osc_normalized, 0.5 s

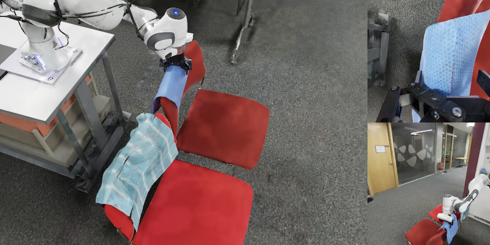R 555 152 739, -5 10 -99, 98 20 -3, 88. Camera 938 -782 1705, -21 56 -80, 94 35 0

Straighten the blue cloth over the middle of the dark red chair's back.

[-0.017, 0.002, -0.018, -0.014, 0.141, 0.004, -1.00]
